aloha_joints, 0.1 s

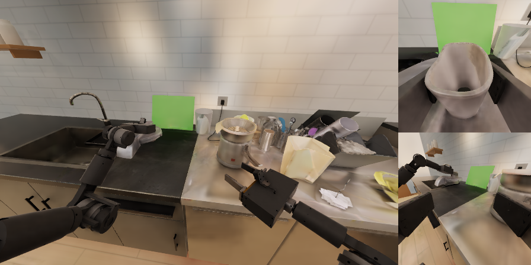R joints 128 -75 32 120 6 -45 -146, 496 -54 201, 64 76 -9, 77 -64 0, 86. L joints -131 -86 98 -88 2 60 -11, 798 460 186, 94 2 -35, 3 -100 1, 44. Torso joints 491. Base. Head 11 28. Camera 141 15 544, 86 17 -48, 20 -98 1
[-2.293, -1.509, 1.713, -1.532, 0.038, 1.039, -0.196, 0.51, 2.226, -1.310, 0.566, 2.097, 0.112, -0.781, -2.552, 1.00, 0.491, 0.000, 0.000, 0.000, 0.200, 0.497]

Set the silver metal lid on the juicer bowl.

[-2.300, -1.489, 1.739, -1.638, -0.084, 1.129, -0.135, 0.00, 2.226, -1.310, 0.566, 2.097, 0.112, -0.781, -2.552, 1.00, 0.491, 0.000, 0.000, 0.000, 0.200, 0.497]
